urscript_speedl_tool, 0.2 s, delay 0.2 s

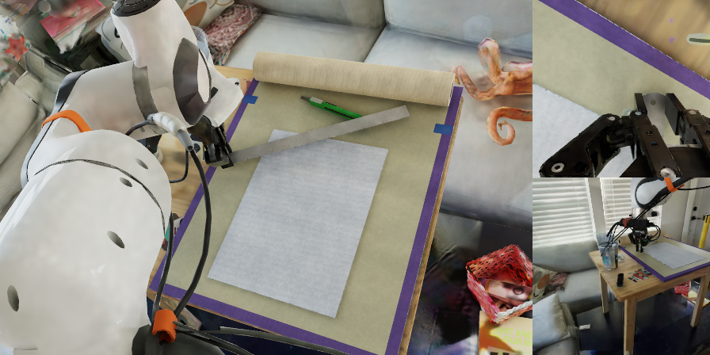R -230 677 500, 2 100 2, -15 -1 99, 25. Camera 724, -19 82 54, 97 22 0

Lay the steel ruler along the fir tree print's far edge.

speedl(in_tool([-0.022, 0.093, 0.000, 0.02, 0.00, 0.45]), a=5)
rq_move(255)
